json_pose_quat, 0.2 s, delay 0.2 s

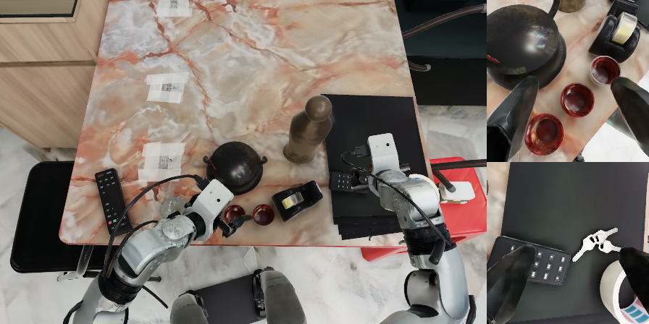R 301 -378 413, 44 -29 -85, -15 -96 25, 74. L 304 -53 425, 35 -65 -68, -86 -51 5, 68. Camera 144 -33 1080, 35 -9 -93, -25 -97 0
{"right": {"position": [0.301, -0.378, 0.413], "rotation": [0.142, 0.960, -0.043, 0.237], "gripper": 0.074}, "left": {"position": [0.304, -0.053, 0.425], "rotation": [0.217, 0.801, -0.444, 0.339], "gripper": 0.068}}

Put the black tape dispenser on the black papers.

{"right": {"position": [0.294, -0.345, 0.417], "rotation": [0.117, 0.947, 0.232, 0.187], "gripper": 0.075}, "left": {"position": [0.342, 0.057, 0.410], "rotation": [0.143, 0.886, -0.248, 0.365], "gripper": 0.067}}
